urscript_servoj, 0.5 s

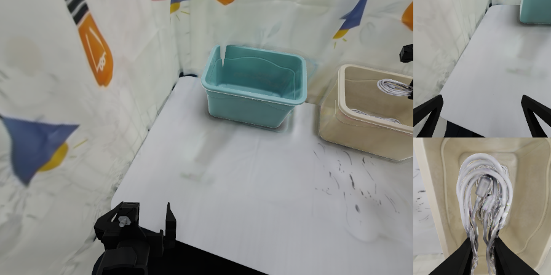R joints -82 65 91 -63 -57 68 54, 546 -499 217, 6 0 -100, 93 -35 6, 23. L joints -49 -2 -17 132 -17 15 -27, 289 162 120, 85 7 -53, 1 -99 -12, 99. Torso joints 60. Base. Camera 218 24 557, 50 0 -86, 0 -100 0
servoj([-1.4249, 1.1427, 1.5825, -1.0947, -0.9942, 1.1931, 0.9440]) # right
rq_move(196) # right
servoj([-0.8572, -0.0399, -0.3022, 2.2951, -0.2994, 0.2696, -0.4773]) # left
rq_move(2) # left
set_torso([0.060])
set_base([0.000, 0.000, 0.0000])

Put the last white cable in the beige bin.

servoj([-1.3067, 1.0034, 1.5104, -0.8479, -0.5722, 1.2541, 0.5460]) # right
rq_move(255) # right
set_base([0.000, 0.000, 0.0001])
